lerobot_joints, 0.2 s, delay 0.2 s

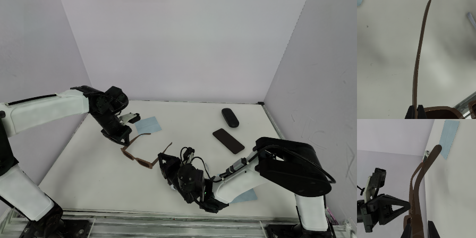R joints 78 120 54 58 41 88, 218 70 142, 80 59 -10, -1 -15 -99, 15. L joints -28 92 75 -61 11 3, 276 217 150, 9 -26 -96, -55 -82 16, 3. Camera -172 9 674, 75 0 -66, 2 -100 2
{"right_j1.pos": 77.6, "right_j2.pos": 119.8, "right_j3.pos": 54.0, "right_j4.pos": 58.3, "right_j5.pos": 40.8, "right_j6.pos": 87.6, "right_grip.pos": 15, "left_j1.pos": -28.4, "left_j2.pos": 91.5, "left_j3.pos": 74.7, "left_j4.pos": -60.9, "left_j5.pos": 10.9, "left_j6.pos": 3.0, "left_grip.pos": 3}

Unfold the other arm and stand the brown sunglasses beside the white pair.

{"right_j1.pos": 79.4, "right_j2.pos": 122.7, "right_j3.pos": 58.1, "right_j4.pos": 57.4, "right_j5.pos": 52.1, "right_j6.pos": 90.1, "right_grip.pos": 9, "left_j1.pos": -27.8, "left_j2.pos": 93.9, "left_j3.pos": 77.8, "left_j4.pos": -60.5, "left_j5.pos": 8.4, "left_j6.pos": -6.2, "left_grip.pos": 0}
